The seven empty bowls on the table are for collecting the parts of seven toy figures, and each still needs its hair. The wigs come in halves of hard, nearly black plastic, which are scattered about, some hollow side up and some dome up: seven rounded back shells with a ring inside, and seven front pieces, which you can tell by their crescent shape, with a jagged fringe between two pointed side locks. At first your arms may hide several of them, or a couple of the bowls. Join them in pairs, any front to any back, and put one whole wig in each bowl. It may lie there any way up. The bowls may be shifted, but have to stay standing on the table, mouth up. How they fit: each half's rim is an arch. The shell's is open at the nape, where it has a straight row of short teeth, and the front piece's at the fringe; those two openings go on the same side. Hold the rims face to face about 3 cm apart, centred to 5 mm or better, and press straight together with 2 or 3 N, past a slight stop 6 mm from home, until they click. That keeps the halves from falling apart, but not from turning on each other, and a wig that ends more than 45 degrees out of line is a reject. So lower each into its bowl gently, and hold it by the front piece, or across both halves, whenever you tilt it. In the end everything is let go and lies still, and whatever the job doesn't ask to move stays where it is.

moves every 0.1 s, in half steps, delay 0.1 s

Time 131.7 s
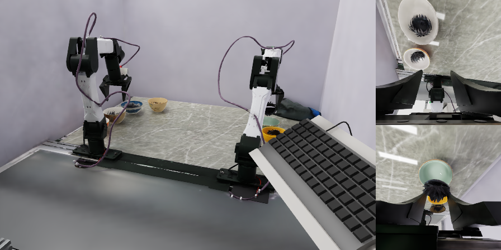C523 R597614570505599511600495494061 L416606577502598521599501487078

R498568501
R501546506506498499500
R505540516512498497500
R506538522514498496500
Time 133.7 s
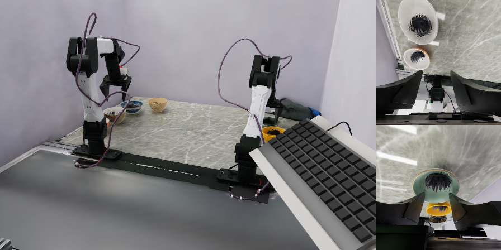C523 R597628570506599513600495494071 L416606577502598521599501487078

R466414420499514503506
R462434409499518505500
R461458407497520507500
R471484431495518508500
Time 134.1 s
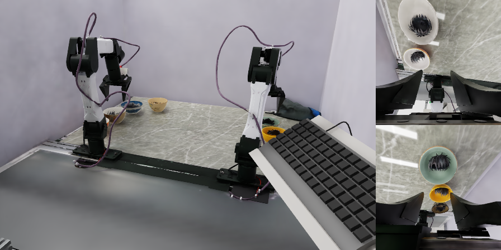C523 R593612560508598517599494490078 L416606577502598521599501487078

R472486438497520507500
R470484439499520505500
R465478425499522505500
R472476442500518504500
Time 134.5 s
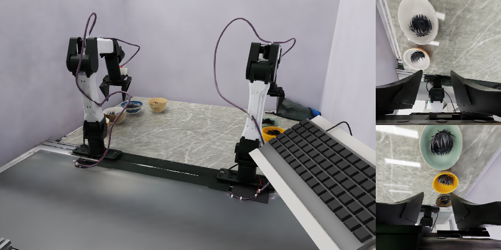C523 R588608549507599516598496483078 L416606577502598521599501487078

R472478442502520503500
R470490434499522505500
R468502426495522508500
R477500446497518507500
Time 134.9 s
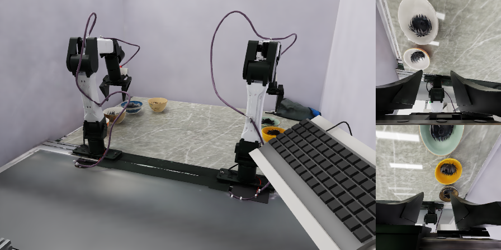C523 R584603539508598519597496475078 L416606577502598521599501487078

R481506456499516505500
R482518462497516507500
R480526463495514508500
R486520473499514505500
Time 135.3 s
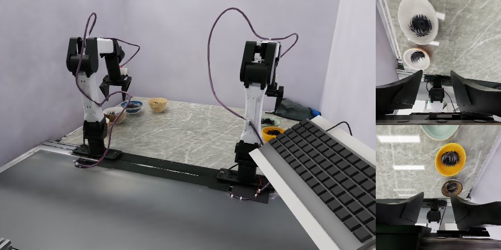C523 R581602531509598519595498469078 L416606577502598521599501487078

R491516485500512504500
R493516488499512503500
R495514496499510503500
R495516496498508504500
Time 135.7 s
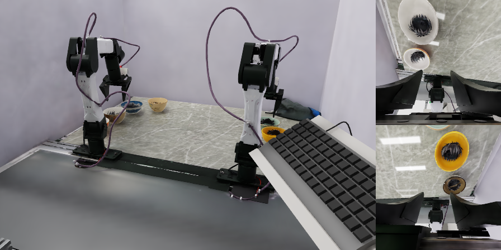C523 R579603527509598519594499465078 L416606577502598521599501487078

R497516495499508503500
R495518491498508504500
R496516493498508504500
R497512499498506504500
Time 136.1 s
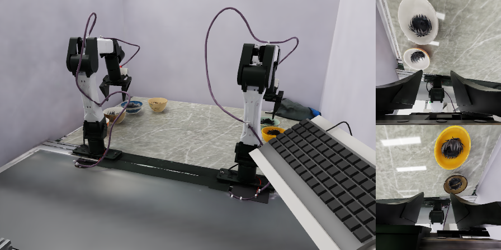C523 R578604524509598520593499463078 L416606577502598521599501487078

R499512503498506504500
R500512504498504504500
R500512504
R500510504
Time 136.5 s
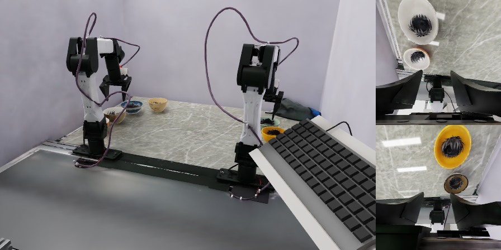C523 R578605524509598520593499462078 L416606577502598521599501487078

R500510504
R499510503
R501510502
R501510502
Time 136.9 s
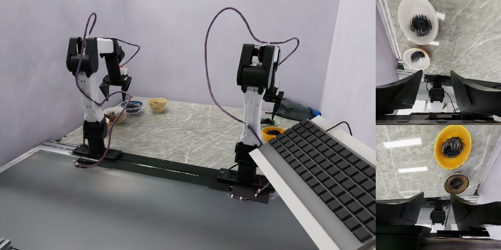C523 R578605524508598520592500461078 L416606577502598521599501487078

R500506500
R500504500
hold
hold
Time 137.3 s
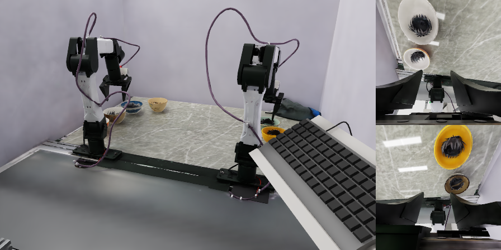C523 R578606525508598519592500461078 L416606577502598521599501487078

hold
hold
hold
hold
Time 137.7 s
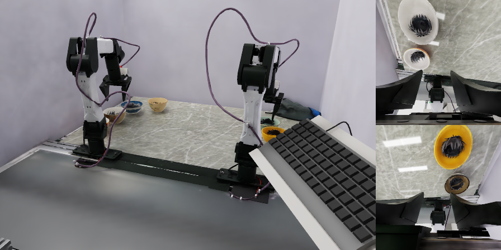C523 R578606525508598519592500461078 L416606577502598521599501487078

hold
hold
hold
hold
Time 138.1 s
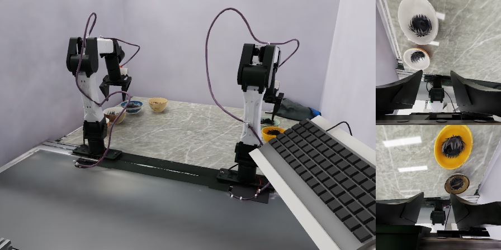C523 R578606525508598519592500461078 L416606577502598521599501487078

hold
hold
hold
hold
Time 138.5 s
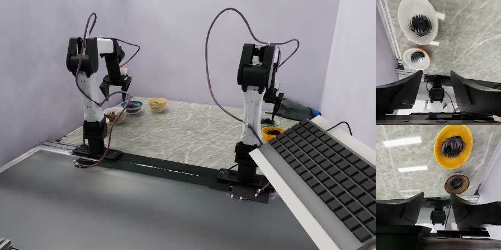C523 R578606525508598519592500461078 L416606577502598521599501487078

done
